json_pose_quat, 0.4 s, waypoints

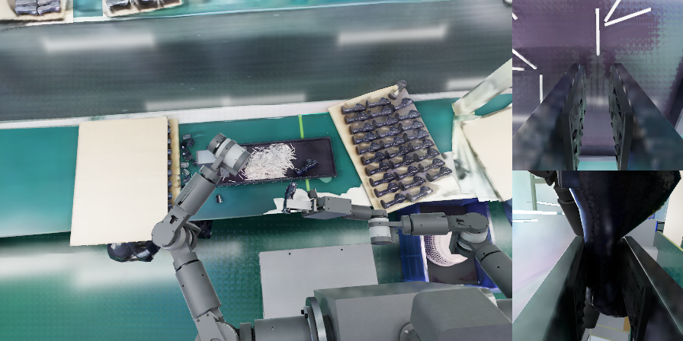R 323 182 192, 13 95 27, 4 27 -96, 16. L 507 373 29, 10 1 -99, -3 100 0, 12. Camera 168 293 1139, 27 -2 -96, -8 -100 0
{"right": {"position": [0.323, 0.182, 0.192], "rotation": [0.796, -0.601, 0.039, -0.058], "gripper": 0.016}, "left": {"position": [0.507, 0.373, 0.029], "rotation": [0.050, -0.013, 0.999, 0.002], "gripper": 0.012}}

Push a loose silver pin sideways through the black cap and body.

{"right": {"rotation": [0.796, -0.601, 0.039, -0.059], "gripper": 0.000}, "left": {"position": [0.505, 0.373, 0.026], "rotation": [0.050, -0.014, 0.999, 0.002], "gripper": 0.011}}
